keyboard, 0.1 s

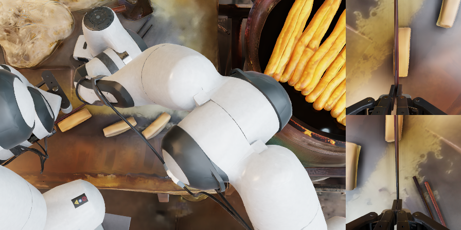R -163 1166 504, -1 100 0, -55 0 83, 3. L -351 1169 376, 6 100 3, 56 0 -83, 7. Camera 1228, 0 95 33, 100 0 0

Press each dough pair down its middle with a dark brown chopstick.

R> d10 w9 q1 x3 L> d14 w5 q1 x7
